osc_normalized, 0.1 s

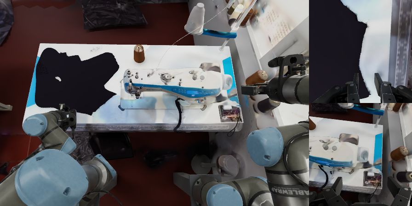R 400 -389 385, 44 1 -90, 13 -99 5, 87. L 380 401 27, 34 0 -94, -94 -1 -34, 33. Camera 148 3 962, 31 -5 -95, -1 -100 5

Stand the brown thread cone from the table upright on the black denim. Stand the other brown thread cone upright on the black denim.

[0.054, -0.074, -0.072, -0.035, 0.020, 0.058, -1.00, -0.023, -0.002, 0.100, -0.006, 0.017, 0.000, 0.23]
